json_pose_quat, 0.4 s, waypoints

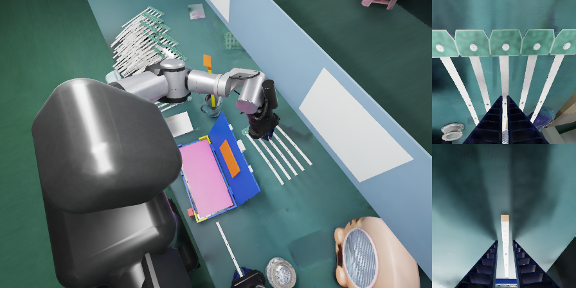R 178 -321 13, 1 30 -95, -100 4 0, 25. L 510 53 191, 28 -22 -94, 96 11 26, 9. Camera 142 -192 969, 19 37 -91, 89 -46 0
{"right": {"position": [0.178, -0.321, 0.013], "rotation": [0.112, -0.685, 0.712, 0.107], "gripper": 0.025}, "left": {"position": [0.510, 0.053, 0.191], "rotation": [0.179, 0.668, 0.722, 0.012], "gripper": 0.009}}

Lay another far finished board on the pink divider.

{"right": {"gripper": 0.026}, "left": {"position": [0.481, 0.063, 0.275], "rotation": [0.155, 0.682, 0.714, 0.009], "gripper": 0.000}}
